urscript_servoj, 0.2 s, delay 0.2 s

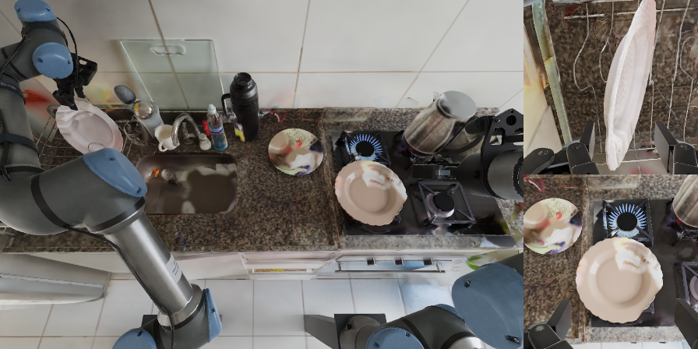R joints -73 -53 -112 -76 82 15, 370 -372 424, 50 1 -87, -1 -100 -1, 88. L joints -61 -134 -41 -90 105 123, 737 643 255, -5 27 -96, -100 6 7, 54. Camera 114 6 915, 45 0 -89, 0 -100 0
servoj([-1.2777, -0.9232, -1.9467, -1.3320, 1.4349, 0.2567]) # right
rq_move(0) # right
servoj([-1.0621, -2.3362, -0.7242, -1.5655, 1.8298, 2.1496]) # left
rq_move(99) # left

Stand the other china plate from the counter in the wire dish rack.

servoj([-1.0649, -2.3440, -0.6520, -1.6335, 1.8307, 2.1470]) # left
rq_move(96) # left
